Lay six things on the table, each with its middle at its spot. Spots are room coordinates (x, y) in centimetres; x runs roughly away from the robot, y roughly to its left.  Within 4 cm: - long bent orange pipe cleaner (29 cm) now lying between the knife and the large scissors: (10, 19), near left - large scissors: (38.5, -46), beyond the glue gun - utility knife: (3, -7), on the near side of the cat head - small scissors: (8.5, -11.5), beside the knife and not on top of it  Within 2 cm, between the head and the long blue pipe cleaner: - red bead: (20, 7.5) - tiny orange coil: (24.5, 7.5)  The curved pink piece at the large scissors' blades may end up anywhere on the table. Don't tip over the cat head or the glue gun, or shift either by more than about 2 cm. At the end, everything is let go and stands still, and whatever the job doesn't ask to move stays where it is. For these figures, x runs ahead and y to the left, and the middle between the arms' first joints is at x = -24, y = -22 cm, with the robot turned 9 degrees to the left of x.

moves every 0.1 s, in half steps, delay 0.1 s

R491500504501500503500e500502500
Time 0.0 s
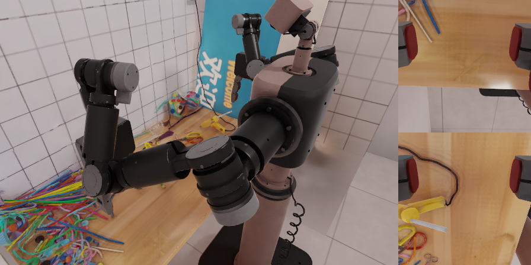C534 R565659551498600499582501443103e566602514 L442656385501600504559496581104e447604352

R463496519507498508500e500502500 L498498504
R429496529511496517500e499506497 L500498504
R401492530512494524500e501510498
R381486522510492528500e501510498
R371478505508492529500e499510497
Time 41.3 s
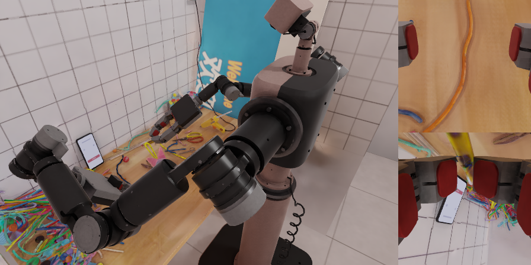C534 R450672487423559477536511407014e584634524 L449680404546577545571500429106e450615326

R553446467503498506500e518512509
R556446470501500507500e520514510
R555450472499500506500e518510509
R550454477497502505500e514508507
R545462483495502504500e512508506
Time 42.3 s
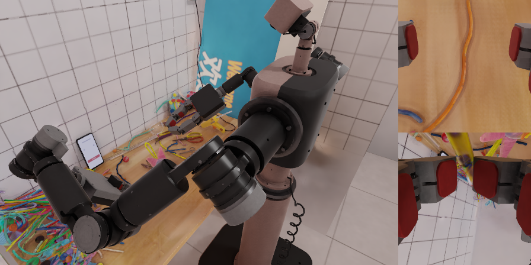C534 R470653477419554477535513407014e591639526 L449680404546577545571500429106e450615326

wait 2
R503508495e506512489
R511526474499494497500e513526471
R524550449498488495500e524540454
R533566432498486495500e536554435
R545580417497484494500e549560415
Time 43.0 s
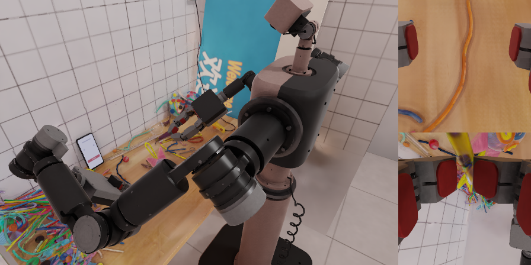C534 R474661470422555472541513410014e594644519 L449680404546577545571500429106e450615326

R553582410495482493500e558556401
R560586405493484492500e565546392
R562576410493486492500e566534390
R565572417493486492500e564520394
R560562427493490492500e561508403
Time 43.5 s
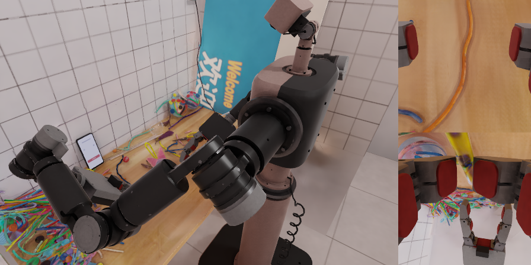C534 R489682446430559459555507417014e609656493 L449680404546577545571500429106e450615326

R554552440495492493500e549498417
R539534455496494495500e536494440
R523520473e520494465
R509506491e507498486
hold
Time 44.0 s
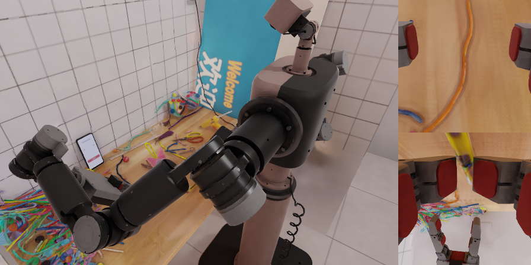C534 R499692435435560453560502420014e620656476 L449680404546577545571500429106e450615326

hold
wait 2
R500510500
R500520500
R500516500
R500510500
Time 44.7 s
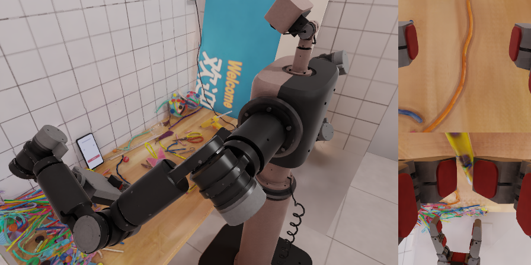C534 R498693435435560453559502420014e621656476 L449680404546577545571500429106e450615326

R500504500500498500527
R502500501500498500527
R502498501500500500508
R501498498
R500490500
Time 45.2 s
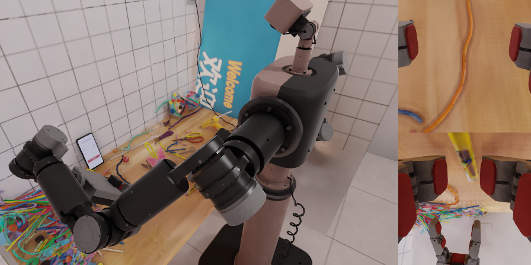C534 R498694435435559453560502420038e621656476 L449680404546577545571500429106e450615326

R500482500
R500472500500500500540
R500462500500500500540
R498456499500500500540
R498452499500500500527
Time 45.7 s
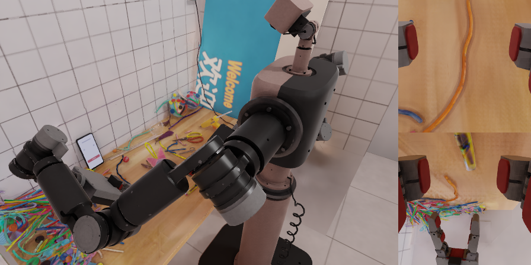C534 R499688435436560453560502420088e618655475 L449680404546577545571500429106e450615326

R498460499500500500509e480490483
R498468499e485480454
R498482499
R499496497
hold
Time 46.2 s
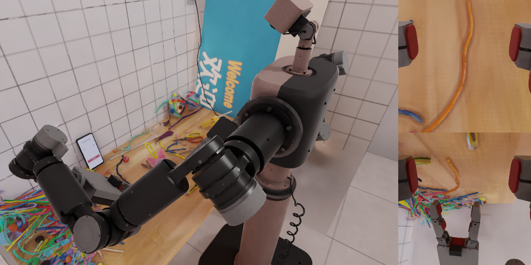C534 R499680435436560453561502420106e612652470 L449680404546577545571500429106e450615326

hold
R500504509e499502506
R500516536503502495500e487506529
R495528571506504489500e470510559
R490528603507506486500e458508582
R485516630509512487500e450500596
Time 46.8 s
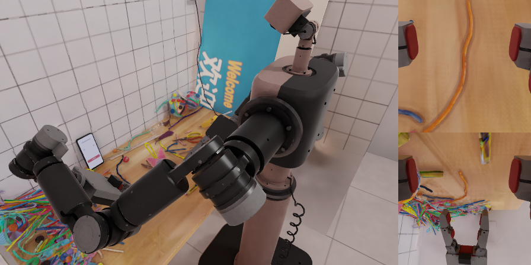C534 R498684445438565455559500419106e608653478 L449680404546577545571500429106e450615326

R480496643510514489500e451490599
R479478633508514493500e451482590
R480468613506514497500e462478573
R487476568503508499500e478484543
R493490526e492494516
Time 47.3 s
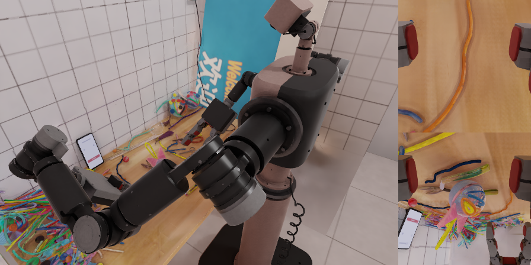C534 R494681476439572466550501413106e597651499 L449680404546577545571500429106e450615326

R499498506
hold
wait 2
R503512524503502495500e494494515
R510536586509510482500e485480555
R515544659515520472500e477462596
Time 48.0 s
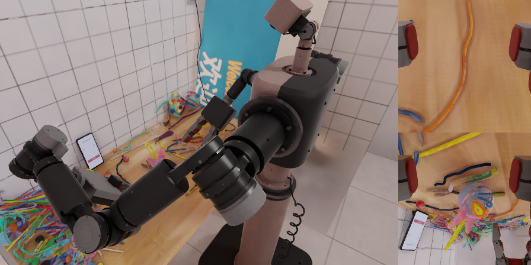C534 R494682483441575469548500412106e595648505 L449680404546577545571500429106e450615326

R521526700513530471500e476444611
R519496694509532478500e483440602
R516488630505522487500e491456565
R505490552502510496500e498482526
R500496509
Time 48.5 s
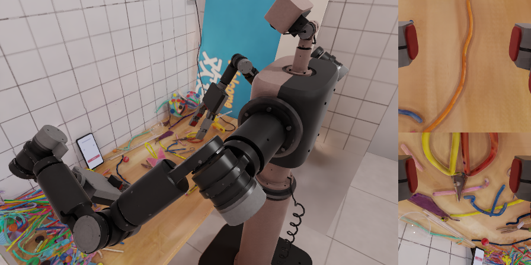C534 R499686524453587487527500404106e591637527 L449680404546577545571500429106e450615326

hold
hold
hold
R496504500500500500460
R491508500500500500460
R490508497500500500469
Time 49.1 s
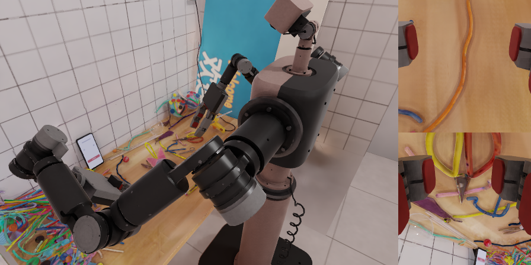C534 R498687524453587487526500404061e591637527 L449680404546577545571500429106e450615326

R490506497500500500475
R490508497500500500511
R488508496
R488508496
R489508499
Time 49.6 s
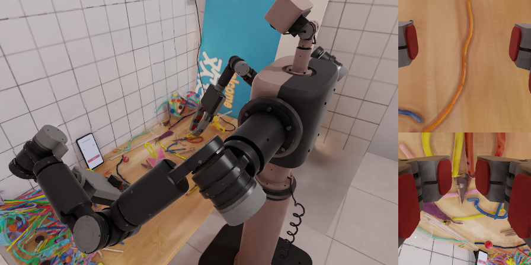C534 R496689523453587487526500404034e590637527 L449680404546577545571500429106e450615326

R490508497
R488508496
R494510499
R498512499
R498512499
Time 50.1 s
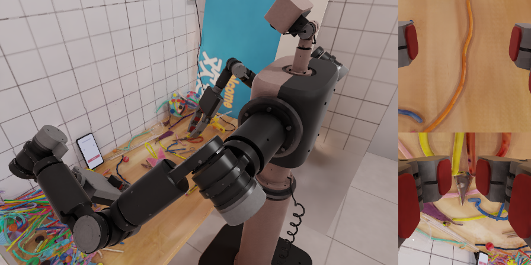C534 R493691523453587487526500404034e590637526 L449680404546577545571500429106e450615326

R500512500
R502510501
R501510498
R501508498
R502508501
